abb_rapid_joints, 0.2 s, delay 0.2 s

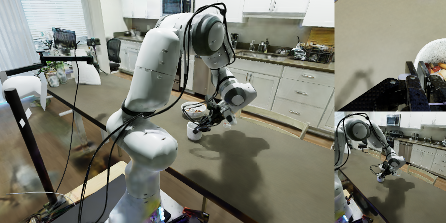R joints -3 21 -3 -121 34 104 27, 437 89 76, -45 56 -69, 79 61 -1, 9. Camera -276 -360 640, 65 59 -48, 67 -74 0
MoveAbsJ [-2.6,20.9,-2.6,-120.9,33.8,104.5,27.3], vmax, fine, tool0;
g_MoveTo 8.7;

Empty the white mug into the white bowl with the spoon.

MoveAbsJ [-2.4,22.4,-2.6,-119.2,32.4,104.8,26.3], vmax, fine, tool0;
g_MoveTo 44.2;
